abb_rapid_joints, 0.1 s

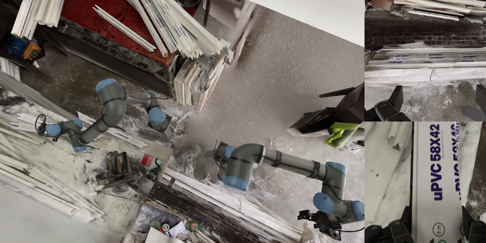R joints -128 -114 -96 -35 74 29, 434 -913 176, 15 -48 -87, -95 -31 0, 60. L joints 8 -84 -83 -108 62 99, 195 759 439, 48 -1 -87, 0 -100 1, 87. Camera 194 2 1518, -18 -9 -98, -45 89 0
T_ROB_R: MoveAbsJ [-128.0,-114.3,-95.5,-34.6,74.0,29.0], vmax, fine, tool0;
T_ROB_R: g_MoveTo 60.4;
T_ROB_L: MoveAbsJ [8.3,-83.7,-83.3,-107.7,61.5,98.7], vmax, fine, tool0;
T_ROB_L: g_MoveTo 87.4;

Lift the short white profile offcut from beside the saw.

T_ROB_R: MoveAbsJ [-128.1,-113.7,-95.5,-35.0,74.3,28.7], vmax, fine, tool0;
T_ROB_R: g_MoveTo 20.6;
T_ROB_L: g_MoveTo 87.5;
